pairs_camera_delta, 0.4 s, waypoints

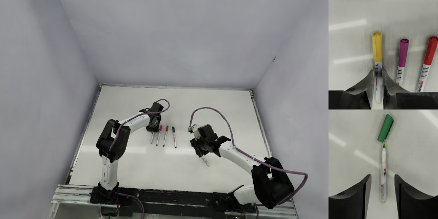R 200 229 970, -23 20 95, 83 -47 30, 37. L -64 133 1076, 7 24 97, 98 15 -11, 9. Camera 978, -1 -57 -82

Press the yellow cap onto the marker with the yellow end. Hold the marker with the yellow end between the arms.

R: position x=-2 y=-3 z=-1 rotation rx=+0.2 ry=-0.4 rz=+0.4 grip=+1 | L: position x=-1 y=+3 z=-2 rotation rx=-0.9 ry=-0.2 rz=+0.2 grip=-9
